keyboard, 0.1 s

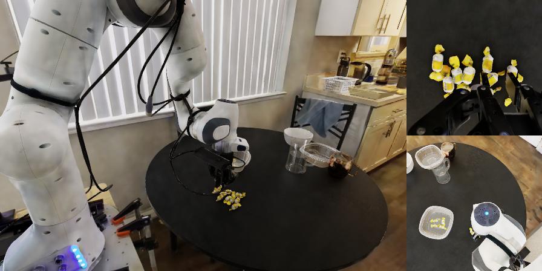R 75 531 697, -2 100 -2, -71 0 70, 26. Camera 583, 0 41 91, 100 -1 0

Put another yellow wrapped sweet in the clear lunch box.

> a2 f6 s3 x1
